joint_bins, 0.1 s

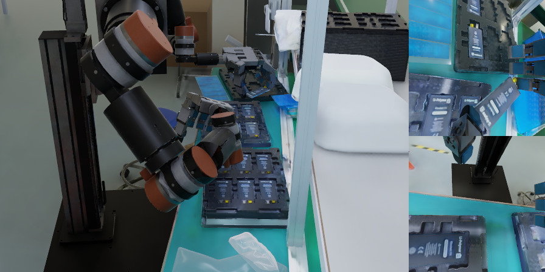R joints 129 -62 8 94 -61 23 -64, 216 -138 95, -37 -18 -91, -52 -77 36, 137, tips -101 -34 149, -160 -195 131, -132 -216 127, -102 -232 126. L joints -104 -82 -21 109 67 -83 120, 478 253 81, 1 20 -98, 78 60 13, 81, tips -102 49 144, -128 160 144, -89 159 142, -58 168 137. Torso joints 510. Base. Camera 136 -1597 872, 8 88 -47, 100 -9 0

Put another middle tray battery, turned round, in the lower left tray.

128 128 128 128 128 128 128 250 128 128 128 128 128 128 128 128 128 128 128 128 131 120 118 118 138 114 126 139 128 128 128 128 128 128 128 128 128 128 128 128 128 128 128 128
